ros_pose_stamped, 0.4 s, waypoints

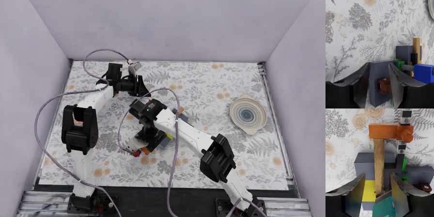R 261 58 100, -22 15 -96, 60 80 -1, 42. L 499 104 88, 31 -80 -51, -47 -60 65, 32. Camera -5 10 909, 46 2 -89, 2 -100 0
right_pose: {position: {x: 0.2607, y: 0.0578, z: 0.0996}, orientation: {x: -0.314, y: -0.940, z: -0.036, w: 0.129}}
right_gripper: {position: 0.0417}
left_pose: {position: {x: 0.4991, y: 0.1037, z: 0.0877}, orientation: {x: 0.856, y: -0.149, z: 0.254, w: 0.424}}
left_gripper: {position: 0.0320}

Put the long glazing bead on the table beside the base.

right_pose: {position: {x: 0.2568, y: 0.0678, z: 0.0743}, orientation: {x: -0.314, y: -0.940, z: -0.037, w: 0.127}}
right_gripper: {position: 0.0415}
left_pose: {position: {x: 0.4991, y: 0.1037, z: 0.0876}, orientation: {x: 0.857, y: -0.149, z: 0.254, w: 0.423}}
left_gripper: {position: 0.0328}
